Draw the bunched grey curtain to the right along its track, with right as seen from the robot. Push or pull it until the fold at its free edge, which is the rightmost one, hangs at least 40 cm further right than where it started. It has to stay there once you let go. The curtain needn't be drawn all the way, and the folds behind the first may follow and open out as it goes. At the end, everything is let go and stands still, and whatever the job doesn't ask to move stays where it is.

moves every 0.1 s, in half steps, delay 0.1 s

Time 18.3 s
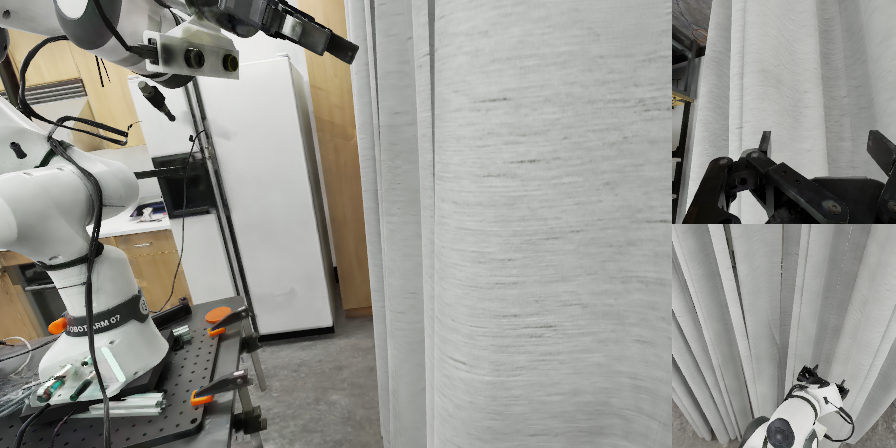C517 R508479343577558471535500594088e349436390

hold
hold
hold
hold
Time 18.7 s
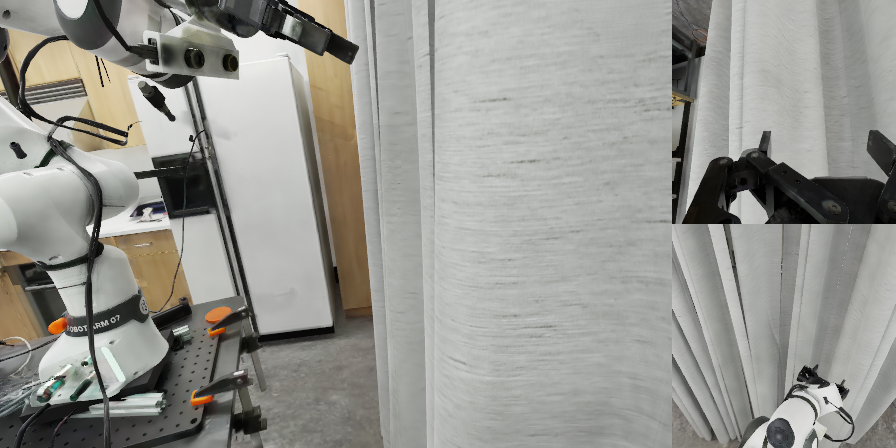C517 R508479343577558471535500594088e349436390

hold
hold
hold
hold
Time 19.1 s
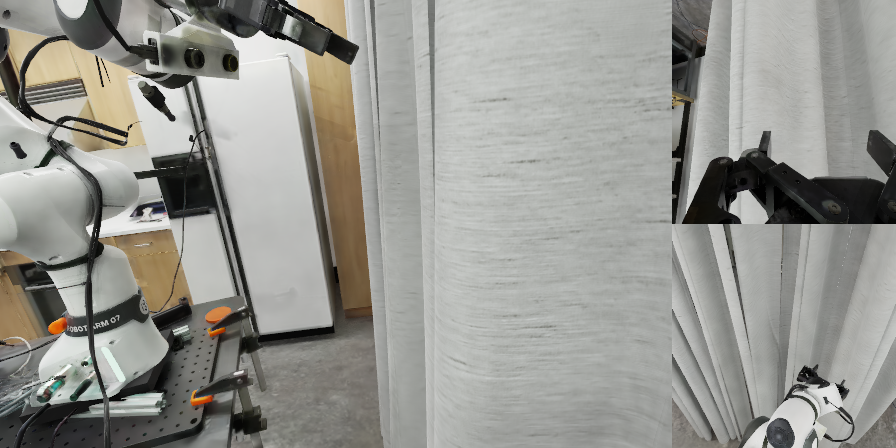C517 R508479343577558471535500594088e349436390

done
